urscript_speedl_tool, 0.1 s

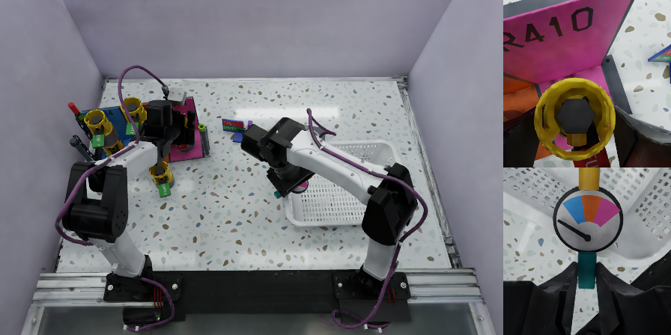R 89 820 391, 29 94 16, 54 -2 -84, 18. L -220 870 619, 12 58 80, 99 -1 -14, 72. Camera 967, 0 87 49, 100 0 0

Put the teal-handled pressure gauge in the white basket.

speedl(in_tool([0.120, 0.064, 0.048, -0.06, 0.01, 0.00]), a=5) # right
rq_move(255) # right
speedl(in_tool([0.000, 0.000, 0.000, 0.01, 0.02, 0.02]), a=5) # left
rq_move(39) # left
